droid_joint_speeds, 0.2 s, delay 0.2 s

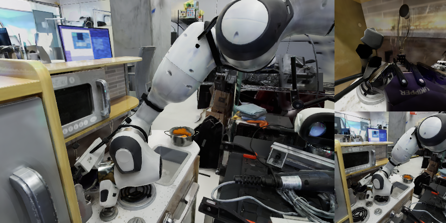R joints -4 83 17 -66 147 136 1, 820 177 71, 89 42 -17, 43 -91 -1, 29. Camera 290 438 476, 42 -84 -34, -89 -45 0

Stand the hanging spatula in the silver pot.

[0.00, 0.00, 0.00, 0.00, 0.00, 0.00, 0.00, 1.00]
